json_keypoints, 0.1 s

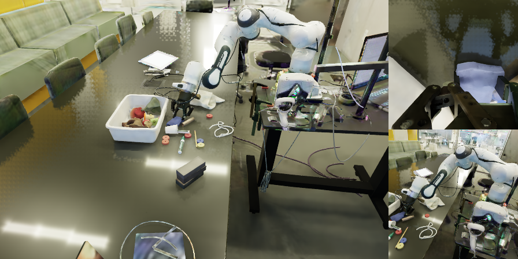R 661 196 15, 23 50 -84, -95 32 -7, 51. Camera 386 1437 833, 12 -81 -58, -99 -14 0
{"arm": {"points": [633.3, 136.0, 115.4, 694.5, 184.5, 17.5, 626.9, 207.0, 12.5]}}

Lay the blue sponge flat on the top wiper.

{"arm": {"points": [631.9, 135.3, 115.4, 673.7, 190.1, 15.9, 643.6, 200.1, 13.8]}}
